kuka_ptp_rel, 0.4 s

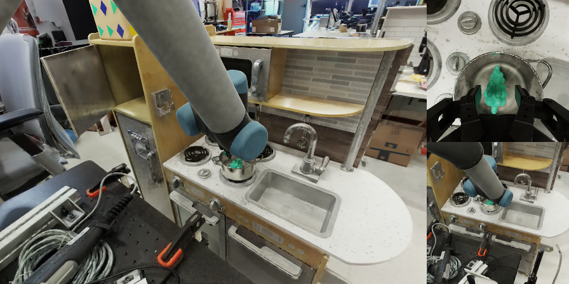R joints -194 -43 103 -163 -82 -32, 676 1 149, 24 8 -97, 31 -95 -1, 50. Camera 196 -323 578, 62 57 -54, 65 -76 -5

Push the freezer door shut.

PTP_REL {A1 -0.04, A2 -4.25, A3 0.30, A4 3.94, A5 0.01, A6 -0.04}
GRIP(49.9)
